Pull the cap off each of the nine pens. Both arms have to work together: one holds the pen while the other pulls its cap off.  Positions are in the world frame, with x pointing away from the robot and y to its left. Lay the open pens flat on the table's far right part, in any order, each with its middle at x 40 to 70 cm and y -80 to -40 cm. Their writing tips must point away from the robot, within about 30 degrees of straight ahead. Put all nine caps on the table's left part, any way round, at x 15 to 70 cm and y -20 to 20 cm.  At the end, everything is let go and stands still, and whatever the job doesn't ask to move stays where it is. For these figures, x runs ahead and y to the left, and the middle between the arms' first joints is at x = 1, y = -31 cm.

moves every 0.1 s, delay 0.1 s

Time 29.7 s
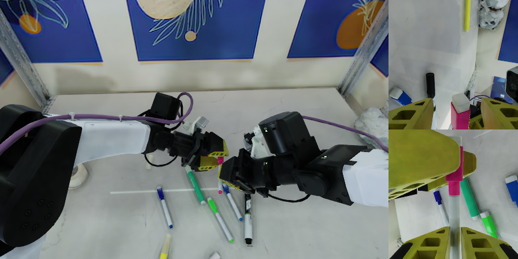C547 R515613321434568531570571493008 L520614336592539493539408500040

L500499501501500500460
R500501499499499500493 L500499501501500500483
L499499501501500500487
R497502493497497501493 L497499507502498501487
R493503487496494502493 L495500512504497502487
R491505481493492502493 L493500518506495503490
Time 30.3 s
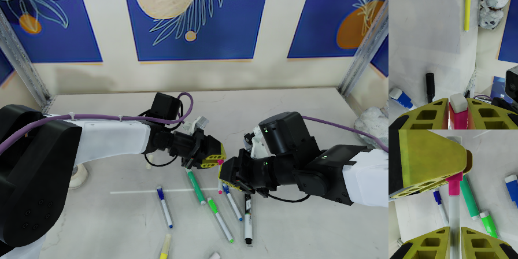C547 R515613321434568531570571493008 L520614336592539493539408500014

R489507476492490503493 L491500524508493504490
R489506477492490503493 L493499522508494504490
R490506477492491503493 L494498520507495503490
R490505478492491503493 L495497519507495502490
R491503481494492502493 L496495517506497501490
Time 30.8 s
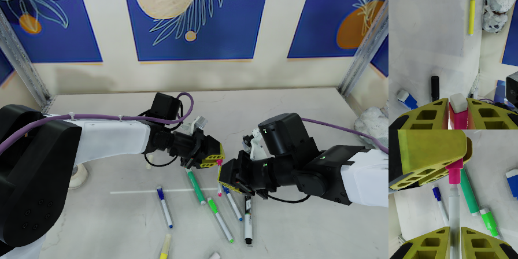C547 R514614319432568527569572493008 L519616338591542496542409500014

R495503487496495501493 L497493514506498500490
R498504491497497499493 L497493512505499499490
R500504493498498499493 L497494509504499499490
R501504496 L498496506
R501503498 L499498503
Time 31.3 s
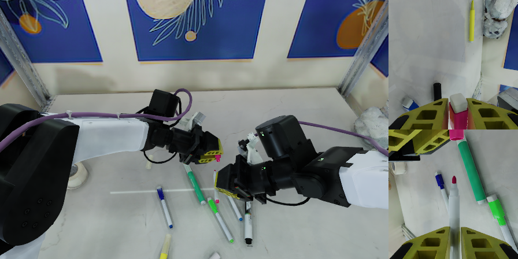C547 R512614316429568521568573494008 L518615341590543500543410497014

R501502499 L501498501
hold
hold
hold
R516501502500500495493 L484500500500500505490
R531501504501500491493 L467501500500500511490
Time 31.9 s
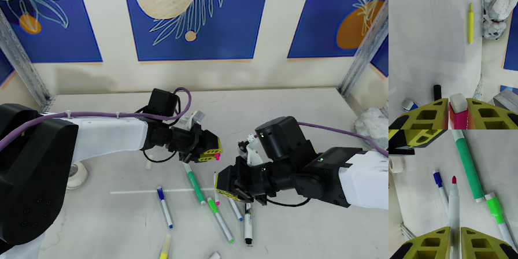C547 R512615315430568519569572494008 L518614342590543501543410495014

R549501518501500486493 L446505501499500521490
R560497534503501483493 L431508500497500530490
R562492550505500481493 L427510495496501537490
R560495556505499479493 L427514489494503541490
R562503554503498477493 L429521482491503544490
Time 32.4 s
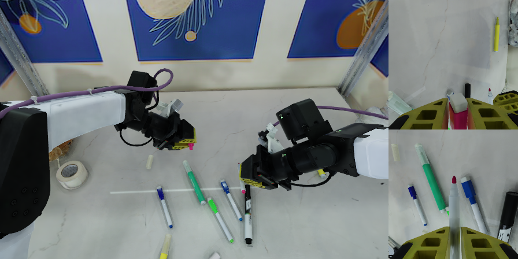C547 R530616325442579520579561493008 L498614350576564508564424491014

R564507551501498476493 L428527480489503545490
R566506551501498475493 L425532479488502546490
R566504553501498475493 L422532481488501546490
R567504552501498475493 L424532482488500544490
R568504551500499475493 L429530483489500542490
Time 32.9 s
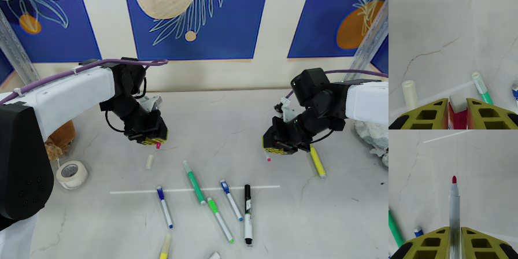C547 R549619347460589522591542495008 L478618353542590508591459490014

R569505549500499475493 L443536482490500534490
R570505549499500475493 L456540481491500528490
R566510544499500476493 L470537481491499520490
R563514539498501477493 L480536481492499514490
R548524523497501480493 L487528484493499509490
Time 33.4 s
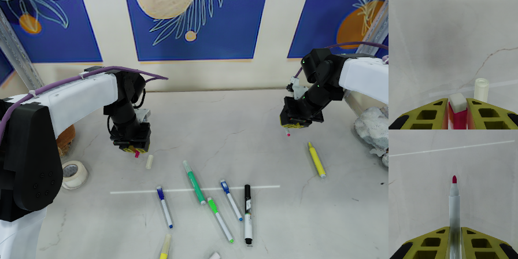C547 R572622373484595526599517498008 L460630353506600504599494492014

R536530511497501484493 L491520484494499506490
R524528502497501488493 L493513485494499505490
R519523501499502491493 L494511484494500505490
R514517503501502493493 L494511483493500505490
R513514505501502494493 L494510483493499505490
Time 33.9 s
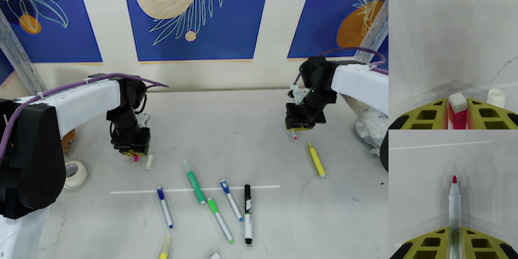C547 R580632376496597522600504499008 L459633353503600504600497492014

R513507507502503495493 L494511482493499504490
R512504508503503495493 L494510484494499504490
R512503507503503496493 L495507487495499503490
R512503507502503496493 L497501493497499502490
R512503505502503496493 L498500495
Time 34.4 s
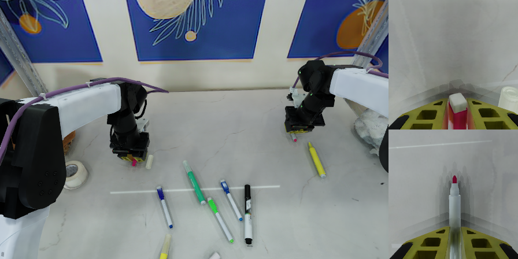C547 R580634376497597522600503499008 L457636350501600501600500492014

R509502505501502496493 L498500495
R508501504501502497493 L498500495
R506501503 L498500495
R504499503 L498500495
R502498503 L498500495
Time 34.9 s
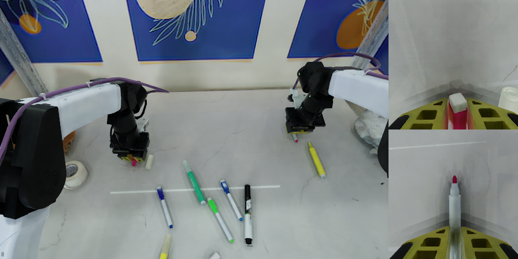C547 R582635377501597523600499498008 L457636350500600500600500493014

R501498503
R500497502
R499497501 L502500501
R499497500 L503500502
R499498500 L503500503
